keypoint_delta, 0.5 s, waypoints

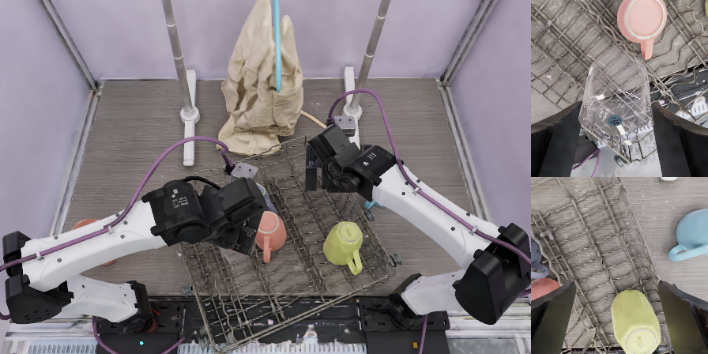R 144 799 442, 2 80 60, 100 -1 -1, 88. L -82 757 295, 20 87 44, 93 -3 -36, 72. Camera 977, -2 87 49, 100 2 0

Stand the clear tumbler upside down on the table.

R352479441496531444502517476 L328499589424507532493500474
